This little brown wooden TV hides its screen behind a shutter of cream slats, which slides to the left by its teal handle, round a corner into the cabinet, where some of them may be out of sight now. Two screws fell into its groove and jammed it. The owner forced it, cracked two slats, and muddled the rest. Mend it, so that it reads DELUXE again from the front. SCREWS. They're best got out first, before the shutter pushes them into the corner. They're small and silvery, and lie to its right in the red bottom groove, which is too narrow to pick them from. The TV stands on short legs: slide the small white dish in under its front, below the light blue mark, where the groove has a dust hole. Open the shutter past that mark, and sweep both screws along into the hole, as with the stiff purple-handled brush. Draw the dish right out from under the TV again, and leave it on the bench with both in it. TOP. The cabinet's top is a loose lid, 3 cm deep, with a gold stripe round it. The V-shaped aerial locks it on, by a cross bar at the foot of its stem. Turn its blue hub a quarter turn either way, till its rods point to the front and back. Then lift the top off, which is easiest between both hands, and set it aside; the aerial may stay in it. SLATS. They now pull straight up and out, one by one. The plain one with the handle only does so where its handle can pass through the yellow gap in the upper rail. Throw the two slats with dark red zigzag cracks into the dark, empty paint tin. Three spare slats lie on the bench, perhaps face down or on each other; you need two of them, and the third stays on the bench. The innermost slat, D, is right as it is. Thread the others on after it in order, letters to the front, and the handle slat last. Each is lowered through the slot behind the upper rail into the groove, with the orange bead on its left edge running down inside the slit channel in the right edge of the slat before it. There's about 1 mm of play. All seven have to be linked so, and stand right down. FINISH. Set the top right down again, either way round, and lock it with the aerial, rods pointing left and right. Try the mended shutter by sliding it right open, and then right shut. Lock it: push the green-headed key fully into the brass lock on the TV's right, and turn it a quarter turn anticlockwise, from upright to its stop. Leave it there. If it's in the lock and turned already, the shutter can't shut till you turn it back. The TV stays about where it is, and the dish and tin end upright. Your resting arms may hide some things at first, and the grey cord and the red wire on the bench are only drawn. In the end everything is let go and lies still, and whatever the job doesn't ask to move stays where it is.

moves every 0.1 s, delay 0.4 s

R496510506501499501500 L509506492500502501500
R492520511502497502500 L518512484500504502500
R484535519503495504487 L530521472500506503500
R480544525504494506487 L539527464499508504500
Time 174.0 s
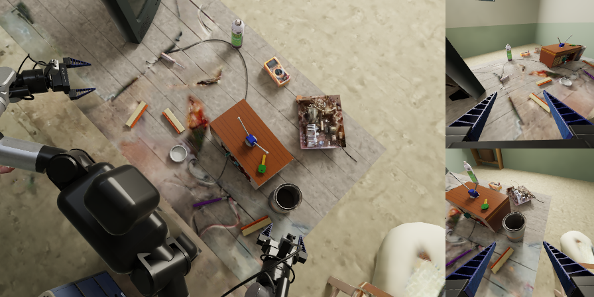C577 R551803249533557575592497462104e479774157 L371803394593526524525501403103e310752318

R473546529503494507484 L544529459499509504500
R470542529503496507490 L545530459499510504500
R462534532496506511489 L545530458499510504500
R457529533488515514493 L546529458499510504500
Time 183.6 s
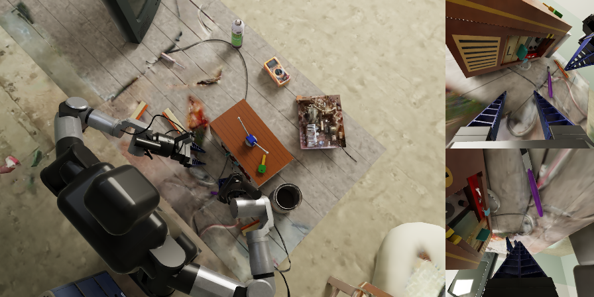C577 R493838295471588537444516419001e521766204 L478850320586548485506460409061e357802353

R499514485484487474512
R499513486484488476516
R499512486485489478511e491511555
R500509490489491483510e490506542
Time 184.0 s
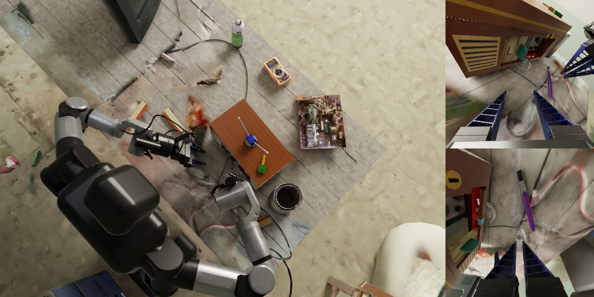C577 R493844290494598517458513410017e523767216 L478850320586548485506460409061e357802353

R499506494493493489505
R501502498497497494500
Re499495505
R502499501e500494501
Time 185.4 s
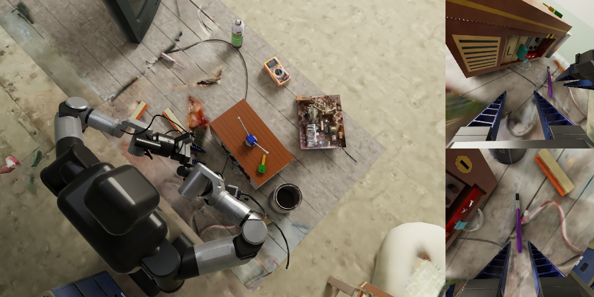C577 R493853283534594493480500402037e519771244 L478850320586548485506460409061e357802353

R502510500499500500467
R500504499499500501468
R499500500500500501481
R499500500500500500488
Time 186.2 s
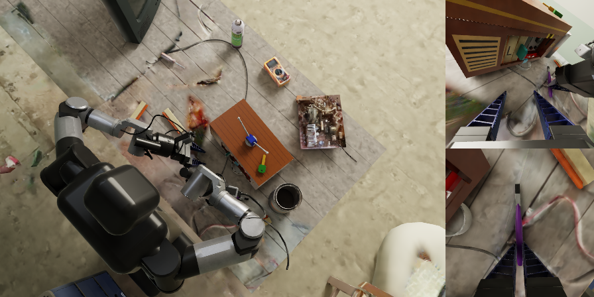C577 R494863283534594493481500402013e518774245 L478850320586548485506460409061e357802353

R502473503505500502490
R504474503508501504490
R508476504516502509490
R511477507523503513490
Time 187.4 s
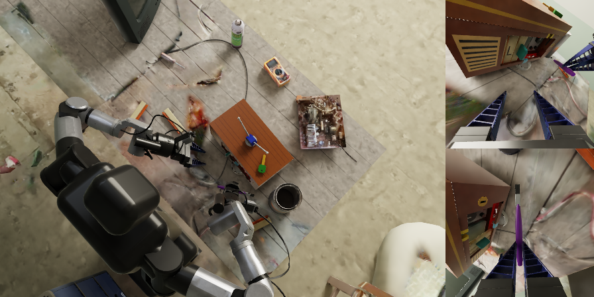C577 R501841288506590543461542418013e519754198 L478850320586548485506460409061e357802353

R507488500520509517490
R508488500520506519490
R510487501521505520490
R510487502521505519490
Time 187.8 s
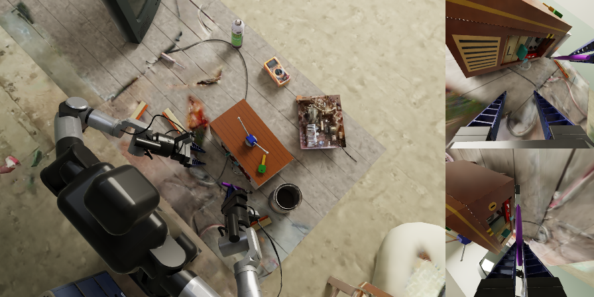C577 R504834290498571571437554444013e511747184 L478850320586548485506460409061e357802353

R510489502518505518490
R509490502517505516490
R506493501512503511490e502524499
R504496500508502508490e500519498
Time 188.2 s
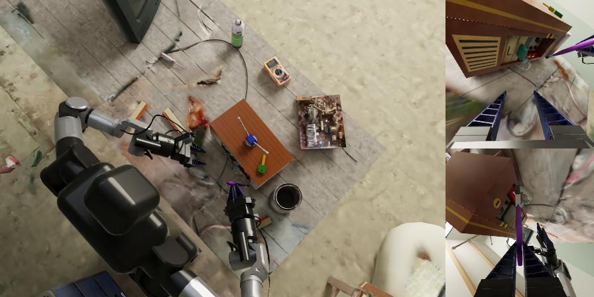C577 R507826292489542590419548467013e510750182 L478850320586548485506460409061e357802353

R503497501505501504490
hold
hold
hold
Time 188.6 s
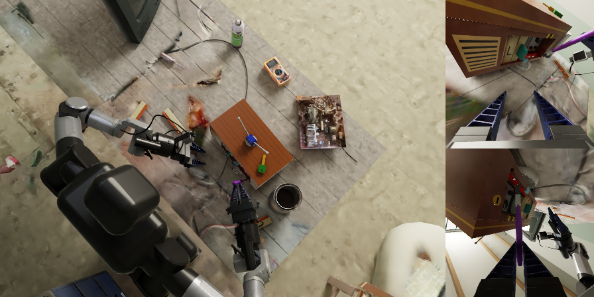C577 R510822293487520597409536481013e512759183 L478850320586548485506460409061e357802353

hold
R506503505
R514506510
R514507510499500500490
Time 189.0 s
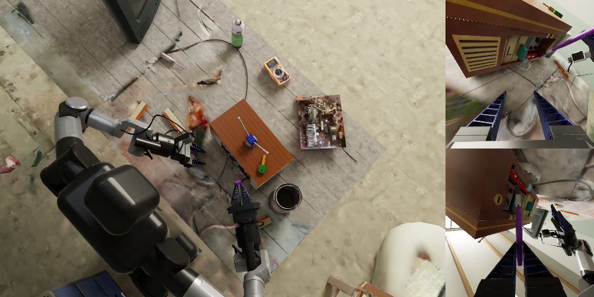C577 R510822293488517598408534483013e512762184 L478850320586548485506460409061e357802353

R510507508
R505509504
R502511501
R497506505
R493502510
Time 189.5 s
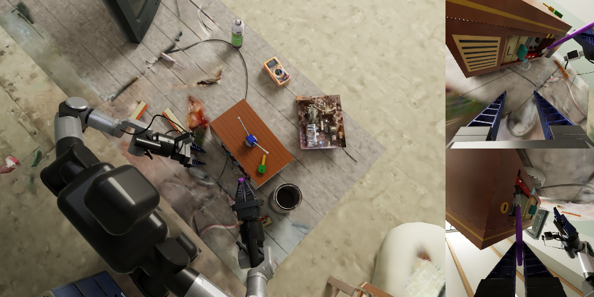C577 R514824296487517598407533482013e514765186 L478850320586548485506460409061e357802353

R490499514
R489498515
R489497514
R489497514
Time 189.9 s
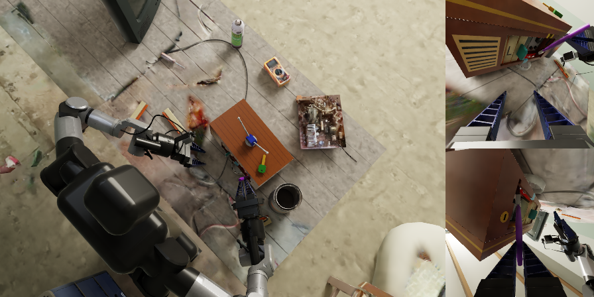C577 R514827298487518598407533482013e514768187 L478850320586548485506460409061e357802353

R489498514
R489498514
R489498514
R489498514
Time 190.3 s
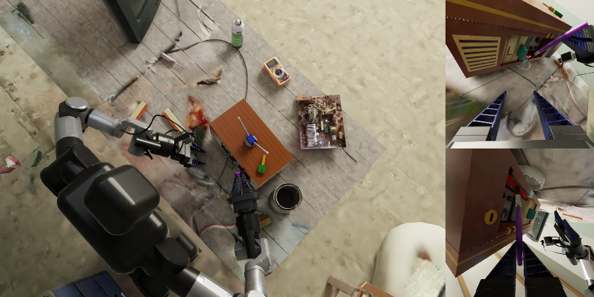C577 R510828303488518598407533482013e515771188 L478850320586548485506460409061e357802353

R489498513
R490498512
R493492507
R496486502
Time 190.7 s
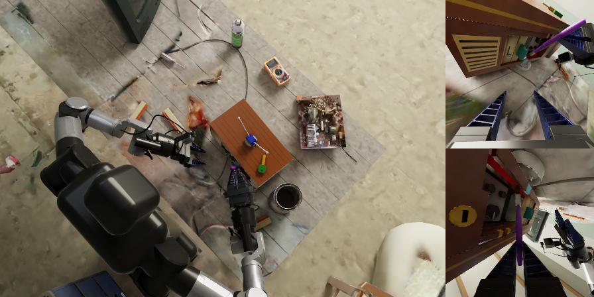C577 R506827309487518598407533482013e515774190 L478850320586548485506460409061e357802353

R495487495
R490491491
R488494490e494496488
R488494490
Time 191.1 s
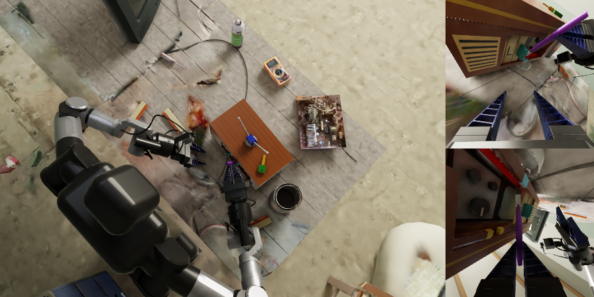C577 R503825312487517598407533482013e515775191 L478850320586548485506460409061e357802353

R493496493
R497498498
hold
hold
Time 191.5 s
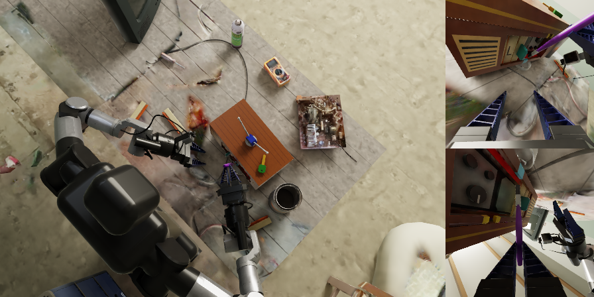C577 R500822309487517598407533482013e514772187 L478850320586548485506460409061e357802353

hold
R496501499495499499490
R493504497490497497490
R488504496483494494490
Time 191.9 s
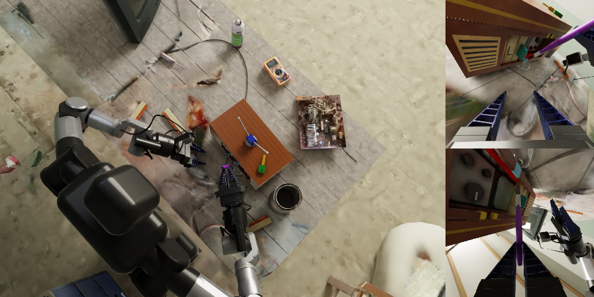C577 R498821308487517598407533482013e513771186 L478850320586548485506460409061e357802353

R485506495476493493490
R483504495475492492490
R482505494475492491490
R481508491474492491490
R480509488474491491490
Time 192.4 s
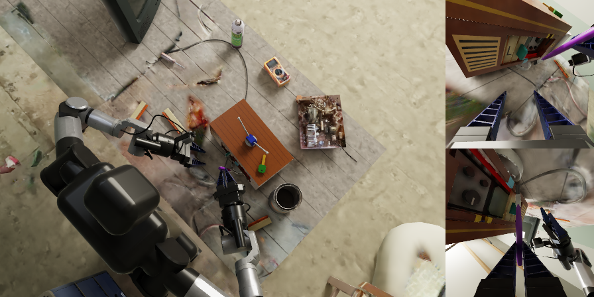C577 R495825306484539591410533470013e514764186 L478850320586548485506460409061e357802353

R479512485474493491490
R479516481474496491490
R478520477474497490490
R477523475473497490490e510526563
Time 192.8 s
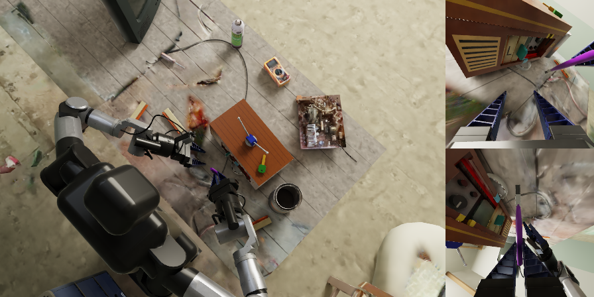C577 R488830301482573566418526449013e517756193 L478850320586548485506460409061e357802353

R475526474474498488490e503530574
R474526475476501487490
R474527474476502485490
R475528474476503484490
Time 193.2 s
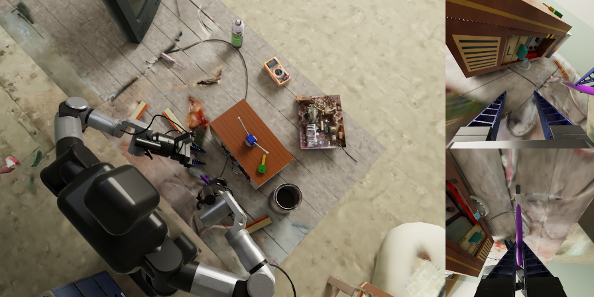C577 R479838291490595530423512437013e522761212 L478850320586548485506460409061e357802353

R479525478479502487490
R485521483483502490490
R492518491490501494490e480497530
R497516496497500497490e491489516
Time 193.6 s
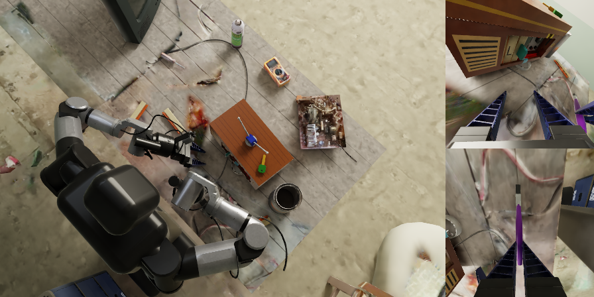C577 R468850280509599493423503436013e518772244 L478850320586548485506460409061e357802353

R503515500
R502516500
R501510500
R501503500e499495503
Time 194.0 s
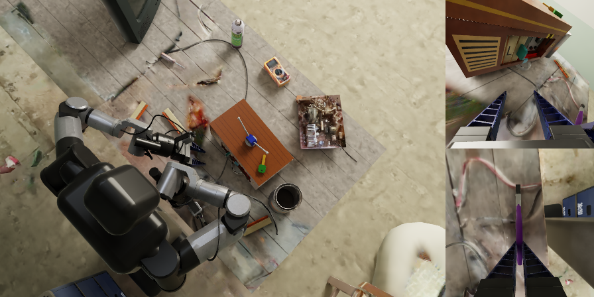C577 R461858274520594473422499438013e507777262 L478850320586548485506460409061e357802353

Re499494503
hold
hold
hold
